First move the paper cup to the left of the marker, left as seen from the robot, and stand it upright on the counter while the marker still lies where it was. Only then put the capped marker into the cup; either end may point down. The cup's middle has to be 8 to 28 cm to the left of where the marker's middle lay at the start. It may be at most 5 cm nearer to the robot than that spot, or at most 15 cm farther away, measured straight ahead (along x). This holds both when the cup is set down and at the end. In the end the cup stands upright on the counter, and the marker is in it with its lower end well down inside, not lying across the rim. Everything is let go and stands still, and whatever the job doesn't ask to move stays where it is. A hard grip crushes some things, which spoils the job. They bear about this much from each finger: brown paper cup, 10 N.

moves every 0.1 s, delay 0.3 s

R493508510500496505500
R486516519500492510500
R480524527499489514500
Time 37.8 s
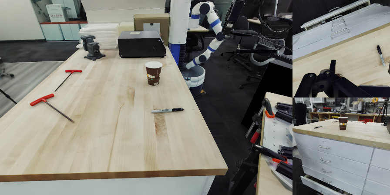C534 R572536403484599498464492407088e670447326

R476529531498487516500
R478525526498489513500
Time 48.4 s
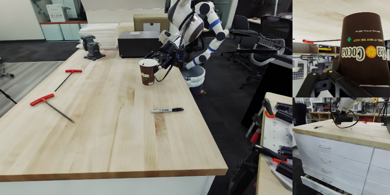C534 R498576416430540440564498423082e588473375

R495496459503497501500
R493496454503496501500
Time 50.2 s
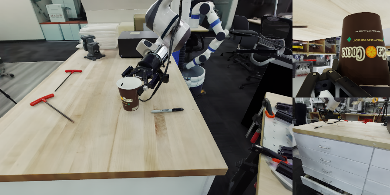C534 R481575366446539425580498441082e585468360

R491497466503498501500
R490504466503498501500
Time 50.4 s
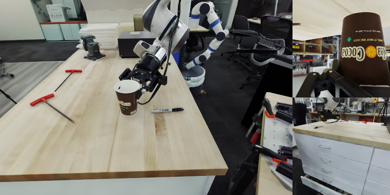C534 R480575360448539424582498443082e585468358

R490509467502498500500
R491509475
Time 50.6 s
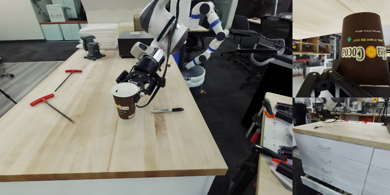C534 R479575356450539423583498444082e585468357

R492518482
R493524490
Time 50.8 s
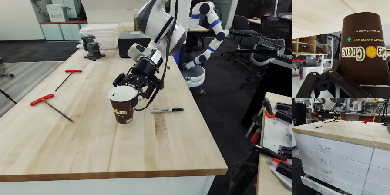C534 R478575351451540422585499447082e584468355

R493527494502502501500
R493526498502503502500
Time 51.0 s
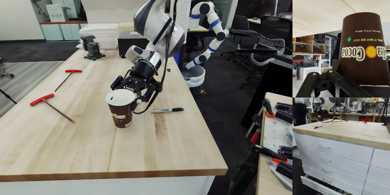C534 R477576346453540421586499448082e584468354

R493523500502503502500
R494519501502503502500
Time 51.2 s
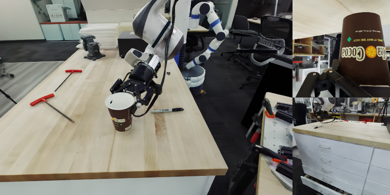C534 R477579344454540421586498449082e582470354

R494513501502502503500
R496510501502502503500
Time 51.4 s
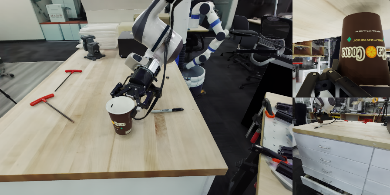C534 R477583344454541421586497449082e581472354

R498508500501502503500
R498507499501502503500
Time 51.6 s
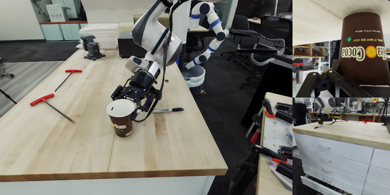C534 R477585344455541421586497449082e580473354

R501506499501502503500
R503505498501502503500
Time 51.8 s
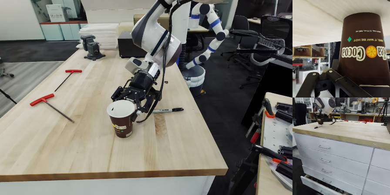C534 R477586344455541421586497449082e579473355

R503504498501502503500
R503503498501503503506
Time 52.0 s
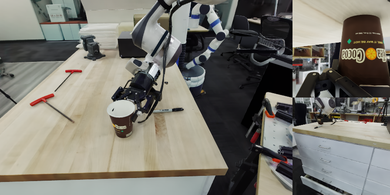C534 R477587345455541421586497449082e579474355

R502502497501503503506
R502502497501502503505
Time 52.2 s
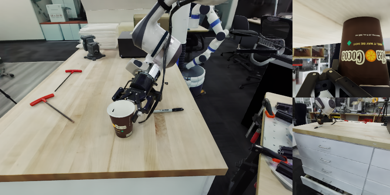C534 R477587345455541421586497449082e579474355

R502501497501502503500
R502501497501502503500
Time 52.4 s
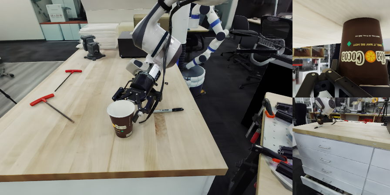C534 R477588345455542421586497449084e579474355

R502501497501502502500
R502500498
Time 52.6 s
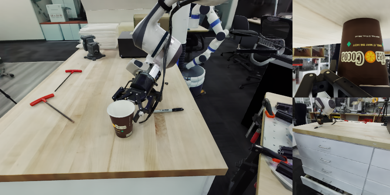C534 R477588345454541421586498449088e579474355

R501498499
R501496500
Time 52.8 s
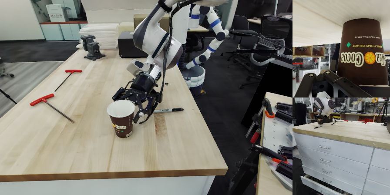C534 R477588344454541421586499449088e579474355

R501495501
R501496501
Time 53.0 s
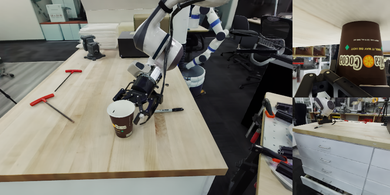C534 R478589344453541422585500448088e579474355

hold
hold
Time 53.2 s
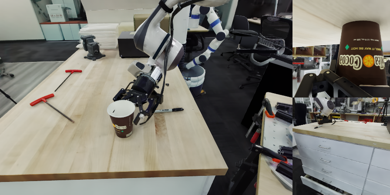C534 R478589344452541422585500448088e579474355

R500502499
R500502499
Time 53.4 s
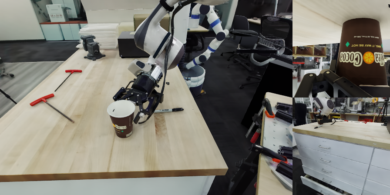C534 R478588344452541422585500447088e580473355

R499502499
hold
